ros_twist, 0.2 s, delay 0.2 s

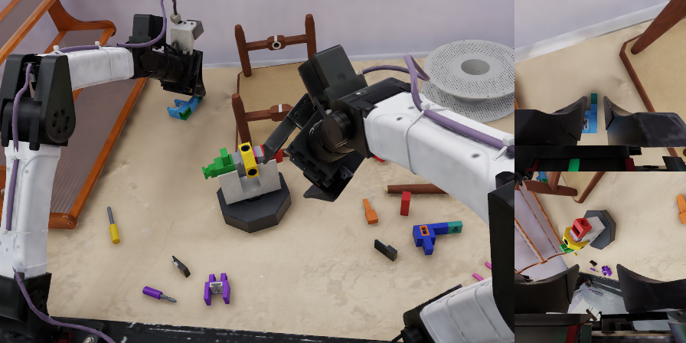R 237 -94 158, 47 42 -77, -32 -73 -60, 77. L 611 183 42, 70 -25 -67, -33 -94 0, 36. Camera -250 -196 701, 65 21 -73, 14 -98 -16

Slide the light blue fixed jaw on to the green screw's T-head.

right_twist: {linear: {x: 0.000, y: 0.000, z: 0.000}, angular: {x: 0.00, y: 0.00, z: 0.00}}
right_gripper: {position: 0.076}
left_twist: {linear: {x: -0.003, y: 0.000, z: -0.013}, angular: {x: 0.00, y: 0.00, z: 0.00}}
left_gripper: {position: 0.035}
